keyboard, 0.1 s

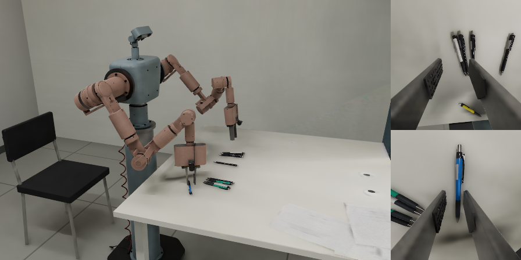R -20 820 1523, 2 99 -13, -99 0 -13, 27. L 221 752 1944, 11 99 -12, -35 -8 -93, 42. Camera 852, 0 34 94, 100 0 0

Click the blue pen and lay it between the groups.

R> a1 f3 s1 x1 L> x1
